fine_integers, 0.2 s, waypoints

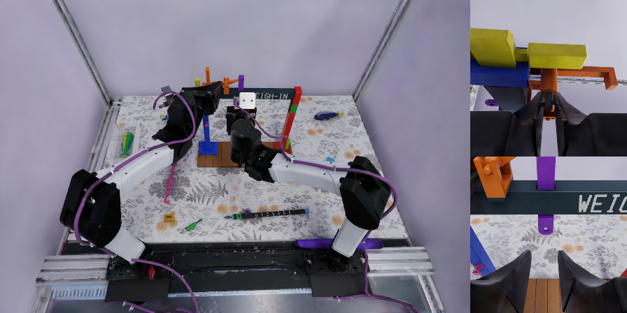R 389 -6 288, 100 -3 1, -3 -100 -1, 31. L 439 64 352, 97 -26 0, 2 8 100, 12. Camera -199 42 899, 57 -4 -82, -3 -100 2
38890,-627,28784,22059,-460,22206,3051,43852,6353,35221,12706,10614,9571,1217

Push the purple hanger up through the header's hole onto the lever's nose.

38948,-530,28841,22032,-349,22185,3056,43745,6347,35511,13605,10074,10505,0
